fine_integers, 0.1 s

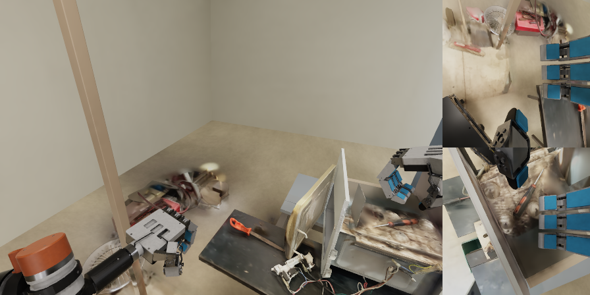R 580 -522 295, -27 -18 -94, -95 -7 29, 34, tips -99 -64 137, -99 -111 135, -73 -127 132, -46 -141 128. L 534 129 113, 5 9 -99, 100 -2 5, 41, tips -100 64 136, -102 120 137, -74 133 135, -44 142 127. Base. Camera 117 0 675, 90 1 -43, 1 -100 1
58032,-52249,29486,20872,-18900,-1134,3426,-9868,-6438,13668,-9927,-11128,13536,-7321,-12743,13211,-4608,-14146,12772,53390,12921,11342,-22224,-21752,-1538,4100,-10049,6435,13635,-10191,11981,13725,-7395,13333,13485,-4367,14188,12711,0,0,0

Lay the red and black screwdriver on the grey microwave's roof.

57755,-52374,30605,20936,-18995,-1062,3597,-9865,-6438,13667,-9918,-11114,13528,-7278,-12674,13173,-4569,-14079,12733,53394,12930,11338,-22213,-21754,-1546,4092,-9990,6468,13616,-10181,11964,13717,-7348,13252,13448,-4334,14125,12673,0,0,1
